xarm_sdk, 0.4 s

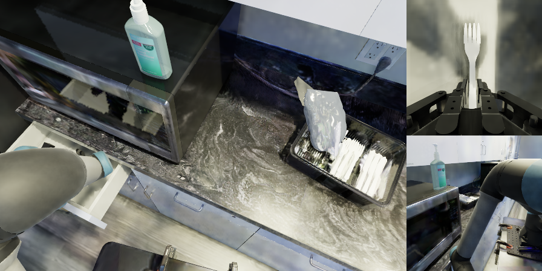R 423 500 55, 31 -6 -95, 93 -20 32, 14. Camera 158 -32 984, 48 11 -87, 23 -97 0
arm.set_servo_cartesian([422.7, 500.2, 55.2, 161.4, -0.3, 77.9])
arm.set_gripper_position(139)

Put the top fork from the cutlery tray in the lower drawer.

arm.set_servo_cartesian([422.3, 501.5, 50.9, 161.4, -0.3, 78.3])
arm.set_gripper_position(289)
